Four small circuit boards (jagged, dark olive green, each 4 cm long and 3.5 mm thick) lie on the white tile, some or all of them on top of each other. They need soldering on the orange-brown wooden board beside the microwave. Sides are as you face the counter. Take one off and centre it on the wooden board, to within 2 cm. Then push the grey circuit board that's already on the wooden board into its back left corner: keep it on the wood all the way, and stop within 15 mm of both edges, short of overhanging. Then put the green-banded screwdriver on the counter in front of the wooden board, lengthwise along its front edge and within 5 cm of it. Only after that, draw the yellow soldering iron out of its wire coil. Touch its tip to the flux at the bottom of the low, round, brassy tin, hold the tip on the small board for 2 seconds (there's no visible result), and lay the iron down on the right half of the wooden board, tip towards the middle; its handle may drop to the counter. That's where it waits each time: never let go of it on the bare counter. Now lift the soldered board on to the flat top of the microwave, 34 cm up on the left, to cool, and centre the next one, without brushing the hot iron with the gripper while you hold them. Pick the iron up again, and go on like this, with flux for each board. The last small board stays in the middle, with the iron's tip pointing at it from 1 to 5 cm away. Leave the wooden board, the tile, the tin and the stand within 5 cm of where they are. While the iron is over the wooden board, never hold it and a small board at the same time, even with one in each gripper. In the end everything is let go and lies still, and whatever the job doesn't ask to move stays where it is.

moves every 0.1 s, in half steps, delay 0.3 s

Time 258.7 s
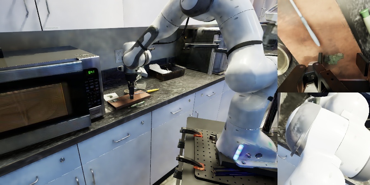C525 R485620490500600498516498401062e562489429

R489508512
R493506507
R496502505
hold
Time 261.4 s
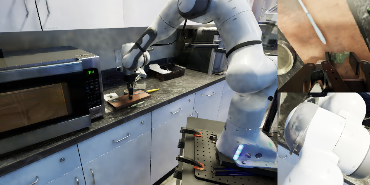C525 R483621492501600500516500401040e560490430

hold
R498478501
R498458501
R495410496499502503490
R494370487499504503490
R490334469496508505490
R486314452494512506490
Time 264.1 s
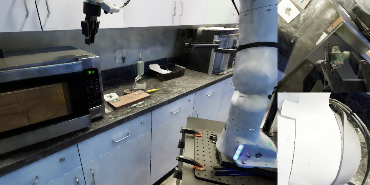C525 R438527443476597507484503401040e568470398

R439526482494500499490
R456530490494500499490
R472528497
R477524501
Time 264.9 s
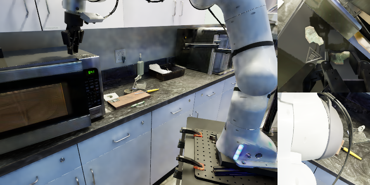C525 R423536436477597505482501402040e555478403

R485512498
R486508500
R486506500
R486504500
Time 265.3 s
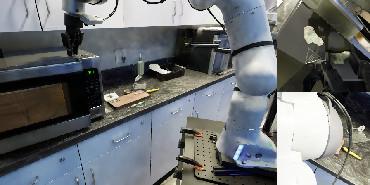C525 R422538436477597505482501402040e555478403

R486504500
R488502500
R491498501
R492496503
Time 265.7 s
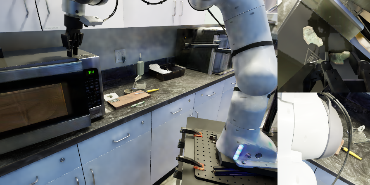C525 R422539435476597505482500402040e554479403

R495496503
hold
hold
hold
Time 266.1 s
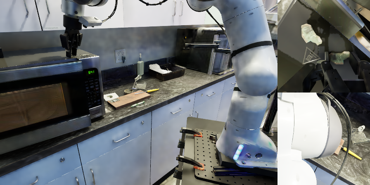C525 R420539435476597504482500402040e554479403

R504500500
R506500498
R506500498
R506500498
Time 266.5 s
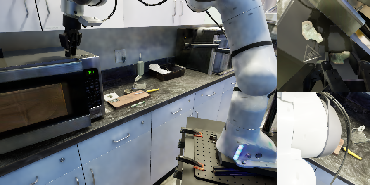C525 R420539436475597504482500402040e553480404

R506500498
R504500500
hold
R502498499499498498514
R502498499500498500512
R502498499500498500512
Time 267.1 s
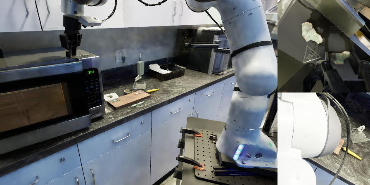C525 R420539436476597504482500402040e553480404

R499500498500500500505
hold
hold
hold
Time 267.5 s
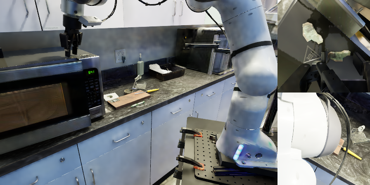C525 R420539436476597504483500401052e553480404

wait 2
R501478502500500500510
R504456502500500500510
R539440525500500500507
R572434547
R616450571
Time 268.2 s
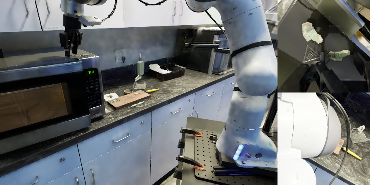C525 R421538436477597504483500401059e553479403

R651470585
R674492589
R683508588
R669540585502484499500
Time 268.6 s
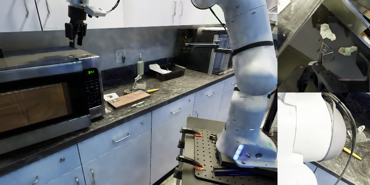C525 R428529443476597505483501401062e558477403

R655570584503470498500
R617614577505450497500
R583646571507434496500
R541668557508424495500
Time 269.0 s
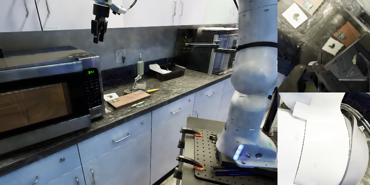C525 R451528460479598503487500401062e571469401

R509678549507418493500
R485680543507414493500
R473680548509412492500
R469678555509412492500
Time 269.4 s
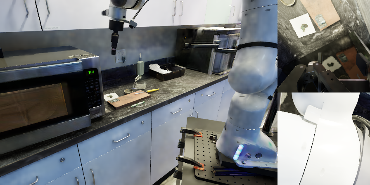C525 R464547471483599500519503402062e574469404

R465674560510412494500
R452668570508414495500
R443664579508414495500
R429650590507422496500
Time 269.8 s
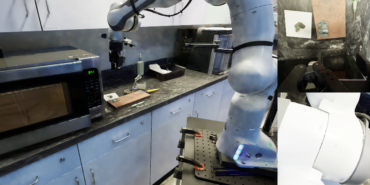C525 R464574477491600496559503419062e566477414

R417638597506428498500
R416616591504442500500
R420596584503452498500
R432576569502466499500
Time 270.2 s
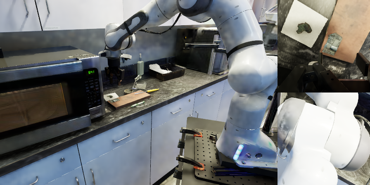C525 R459597487498600498587501451062e555491425

R442562558502474499500
R457552544501482502500
R468548535501488502500
R478540526501494502500
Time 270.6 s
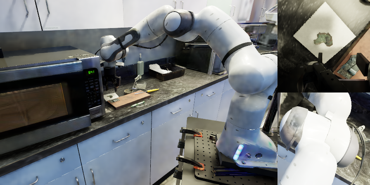C525 R451612497501600499596499473062e546510433

R486534519
R490526514
R493522511
R495516510
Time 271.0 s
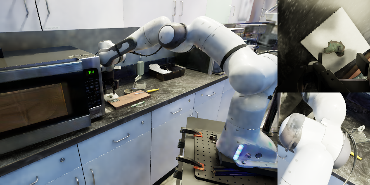C525 R447619500501600499598499479062e542521435

R495514510
R495510510
R495506510
R495504510
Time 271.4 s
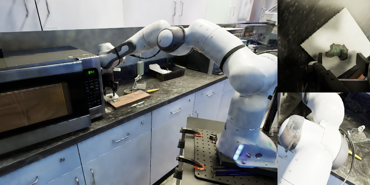C525 R447622501502600499598498480062e541524435

R496502509
R496502509
R497504507
R498504504
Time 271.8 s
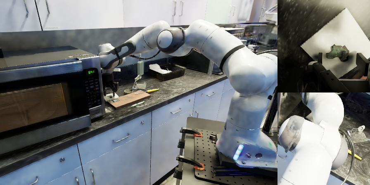C525 R447623501501600500598498480062e541525435

hold
hold
hold
hold
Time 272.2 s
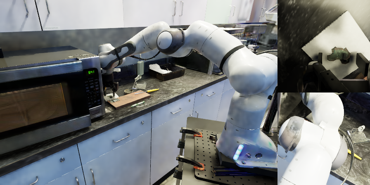C525 R446623502501600500598499480062e541526435

R499498498499500503460
R499498498499500503460
R499500498499500503460
R501500497498500501460
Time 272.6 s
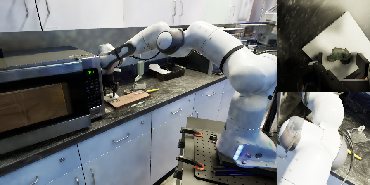C525 R446623502501600500598499480060e541526435

R502500496498500501461
R502500496498500501461
R502500496500500500461
R502500496
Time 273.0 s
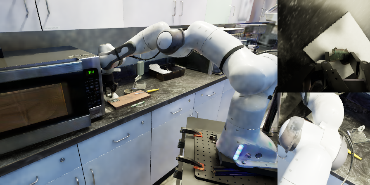C525 R446623503500600500598500480040e541526435

R502500496
R502500496
R502500496
R502500496
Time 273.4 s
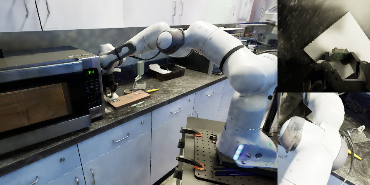C525 R446623503500600500598500480040e541526435

R502500496
R502500496
R503500498
hold
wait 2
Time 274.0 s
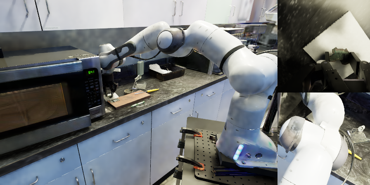C525 R446623502500600500598500480040e541526435

hold
R504480500
R509458499500504500490
R547444489500520500490
R549446488500522500490
R587440476498534501490
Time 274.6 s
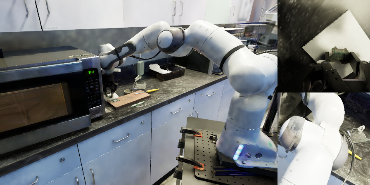C525 R446623502500600500598500480040e542524435

R617448464498546501490
R643454450498558501490
R646464446497558499490
R641472446497554499490
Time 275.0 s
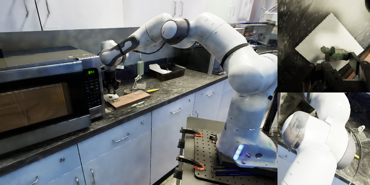C525 R453617501500600501595500470040e546514435

R615486453498544501490
R590494459499538503490
R556506472500528504490
R530514484500520504490
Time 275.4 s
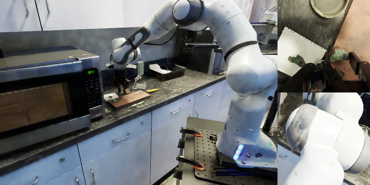C525 R472614496502600500585499448040e556497432

R507516493500512504490
R496516500500510504490
R487510506500508504490
R482508509500506504490
